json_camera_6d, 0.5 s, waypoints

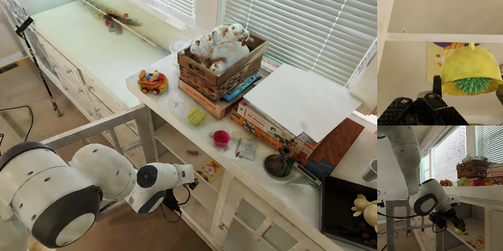R 8 215 1042, 40 17 90, -73 -53 43, 56. Camera 1081, 0 -63 -77
{"arm": {"position": [0.008, 0.215, 1.042], "rotation": [-0.554, 0.828, 0.090, -0.729, -0.534, 0.428], "gripper": 0.056}}

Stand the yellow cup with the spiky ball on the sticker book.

{"arm": {"position": [0.079, 0.203, 1.148], "rotation": [-0.494, 0.835, 0.243, -0.707, -0.548, 0.446], "gripper": 0.016}}
